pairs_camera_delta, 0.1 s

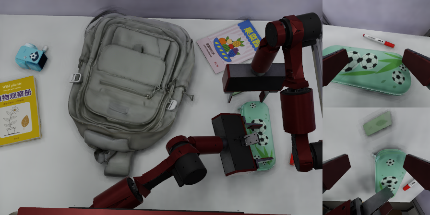R 252 -30 968, 0 46 89, 100 -2 0, 92. L 287 100 921, 86 2 51, 18 92 -35, 92. Camera 969, 0 -35 -94

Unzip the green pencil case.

R: grip=-40 | L: position x=-1 y=+1 z=+2 rotation rx=+0.1 ry=+0.1 rz=-0.1 grip=-1
